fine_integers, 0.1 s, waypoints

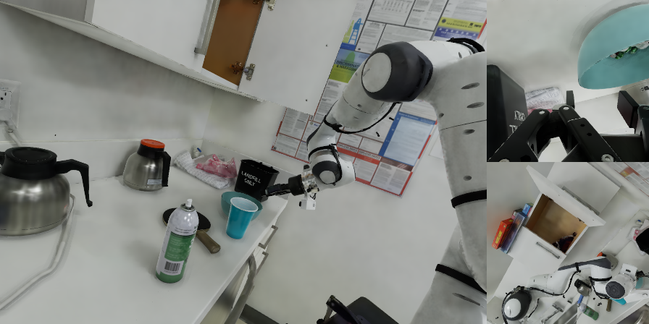R 622 -203 112, 72 30 -62, -23 95 20, 51. Camera 48 534 420, 70 -68 -22, -62 -73 30
62219,-20345,11184,-1558,22613,3532,5150

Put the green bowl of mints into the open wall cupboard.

62955,-20851,11502,-1586,22479,3439,5187
